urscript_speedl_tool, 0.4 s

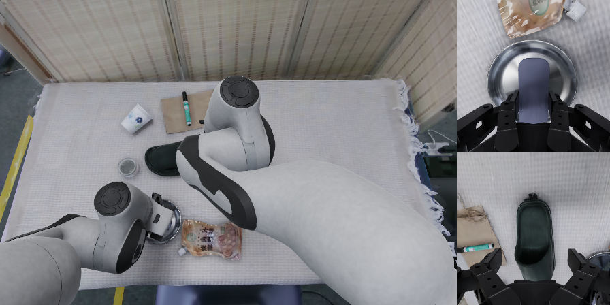R -44 734 303, -19 98 10, -3 9 -100, 85. L -226 863 113, -1 100 1, -36 1 -93, 35. Camera 910, 0 93 36, 100 0 0

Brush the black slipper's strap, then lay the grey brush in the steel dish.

speedl(in_tool([0.000, 0.000, 0.000, 0.00, 0.00, 0.00]), a=5) # right
rq_move(1) # right
speedl(in_tool([0.000, 0.001, 0.002, 0.00, 0.00, 0.00]), a=5) # left
rq_move(254) # left
